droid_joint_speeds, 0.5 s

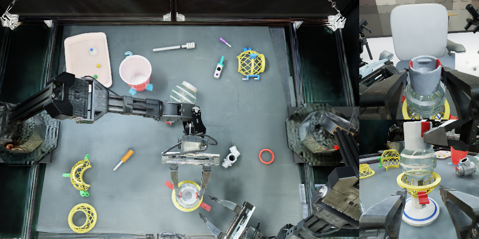R joints 61 41 18 -88 98 149, -225 -98 90, 56 82 8, 83 -56 1, 45. L joints 3 47 -19 -87 94 116, -193 -45 162, -100 5 0, 5 100 2, 43. Camera -207 -15 934, 27 -1 -96, 0 -100 1

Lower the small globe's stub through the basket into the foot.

[0.00, 0.00, 0.00, 0.00, 0.00, 0.00, 0.26, 0.00, 0.02, 0.01, 0.00, 0.00, 0.02, 1.00]
